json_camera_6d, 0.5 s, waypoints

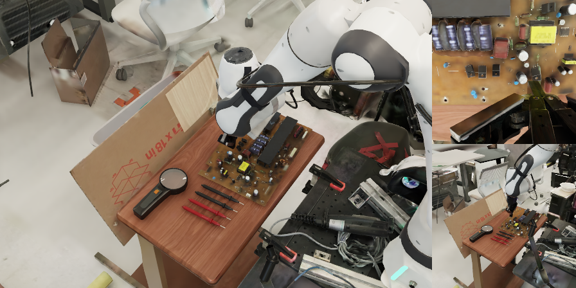R 46 1 1394, -2 62 79, -51 67 -53, 0. Camera 1165, 0 -63 -78
{"arm": {"position": [0.046, 0.001, 1.394], "rotation": [0.858, 0.413, -0.306, -0.514, 0.671, -0.534], "gripper": 0.000}}

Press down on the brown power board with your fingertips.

{"arm": {"position": [0.103, -0.098, 1.487], "rotation": [0.864, 0.393, -0.315, -0.504, 0.668, -0.548], "gripper": 0.000}}
